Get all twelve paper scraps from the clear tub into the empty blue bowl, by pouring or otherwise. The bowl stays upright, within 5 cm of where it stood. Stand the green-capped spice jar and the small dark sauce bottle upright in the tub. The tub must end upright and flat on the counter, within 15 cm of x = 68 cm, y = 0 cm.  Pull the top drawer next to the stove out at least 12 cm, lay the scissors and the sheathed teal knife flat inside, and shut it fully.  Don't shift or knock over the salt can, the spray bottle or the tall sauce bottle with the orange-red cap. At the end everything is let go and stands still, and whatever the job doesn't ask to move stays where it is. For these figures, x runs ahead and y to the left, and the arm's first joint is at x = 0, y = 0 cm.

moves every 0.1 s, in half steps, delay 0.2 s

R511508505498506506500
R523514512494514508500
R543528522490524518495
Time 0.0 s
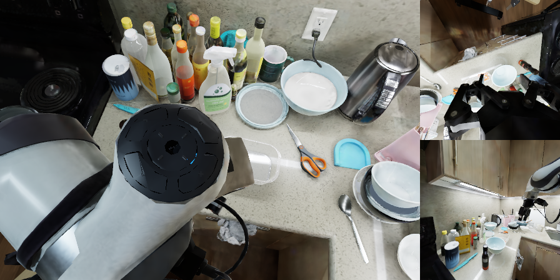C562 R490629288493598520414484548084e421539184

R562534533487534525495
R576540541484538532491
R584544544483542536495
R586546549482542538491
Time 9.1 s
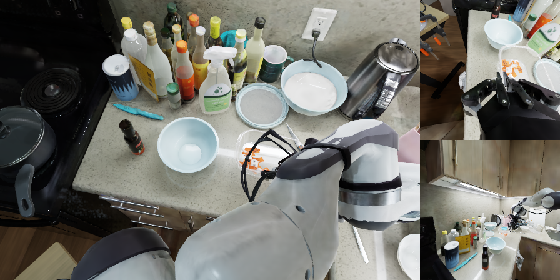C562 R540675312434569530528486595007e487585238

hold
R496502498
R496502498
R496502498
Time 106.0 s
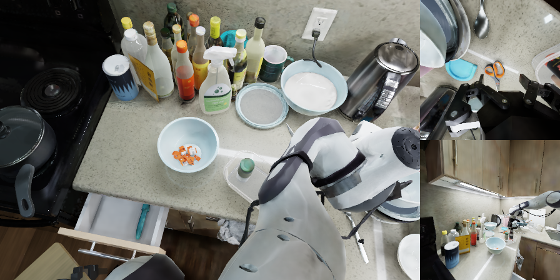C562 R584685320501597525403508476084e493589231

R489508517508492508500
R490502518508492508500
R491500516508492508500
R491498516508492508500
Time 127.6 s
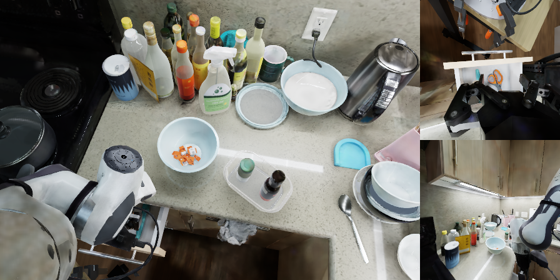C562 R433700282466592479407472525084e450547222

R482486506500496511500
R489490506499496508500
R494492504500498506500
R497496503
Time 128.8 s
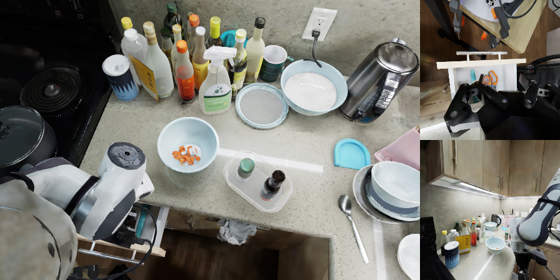C562 R430698283462590478409467523084e451547222

R506510485500500500495
R511518468502500501495
R519530445500500504488
R525542426502500505492
R528548418501502507483
R528552416503502508490
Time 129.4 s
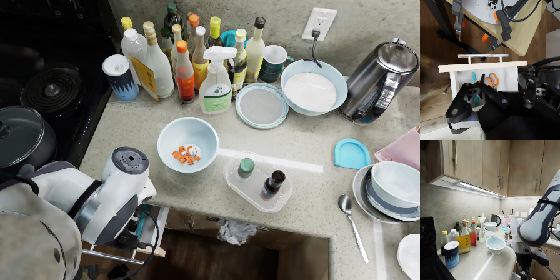C562 R431699279460589477409466523074e452547221

R528554416502502510479
R528554418504502512488
R529558419503502514473
R529560419504500517483
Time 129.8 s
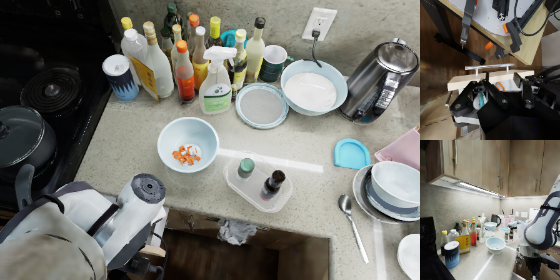C562 R435705267455586476411461525054e457548219

R527568425508502518462
R524574432511504520472
R521582446521508517470
R515590459530510512480
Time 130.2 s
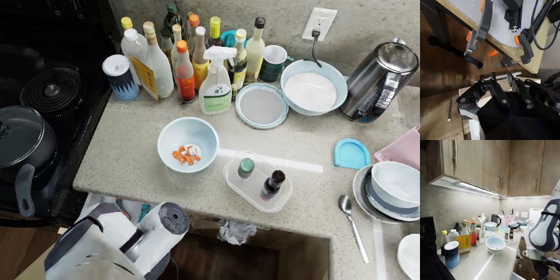C562 R440712256447582478416452525025e467553217

R511588479534512508489
R506582492533512503500
R502562512526510500500
R501546524520506498500
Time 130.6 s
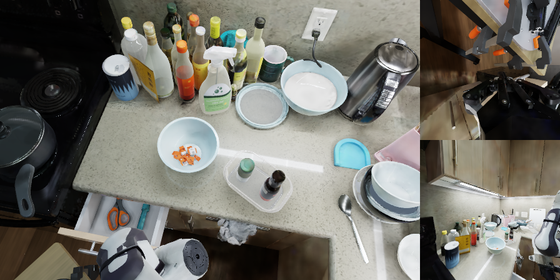C562 R444724250440580493421443523000e483563212

R504528538518506499500
R510518550518508499500
R514512560522512500500
R513508566525514502500
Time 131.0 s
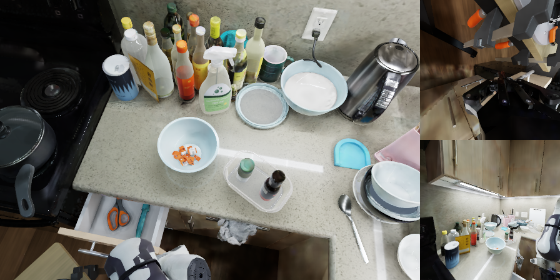C562 R444729255439579503423440522000e491571208

R514508575527518503500
R518506586529520503500
R520506593529520503500
R521506595530520502500
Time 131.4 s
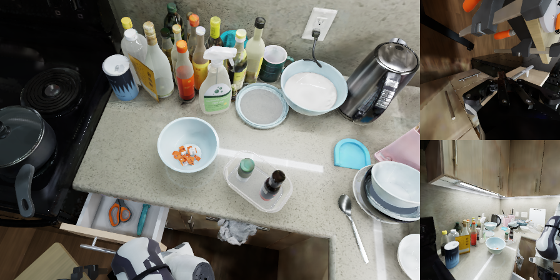C562 R445729260437577512426436520000e495576203

R521506595530520502500
R519506595530520502500
R519506595532520502500
R520504593532520502500
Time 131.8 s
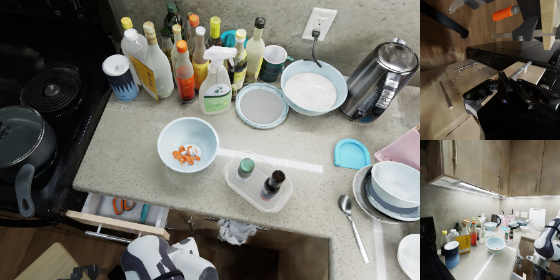C562 R447729271437573526429432518000e500584196

R522504594532520500500
R522504594530520500500
R521502595530520500500
R518502592529518499500
